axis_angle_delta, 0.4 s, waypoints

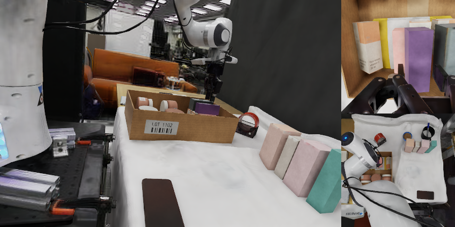R 644 365 162, 2 -8 -100, 4 100 -8, 48. Camera 183 -450 347, 31 90 -31, 95 -27 19

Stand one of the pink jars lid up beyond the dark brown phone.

position: -6.3 -3.6 0.8; rotation: 0.04 0.00 -1.00 31.3; gripper: 8.8
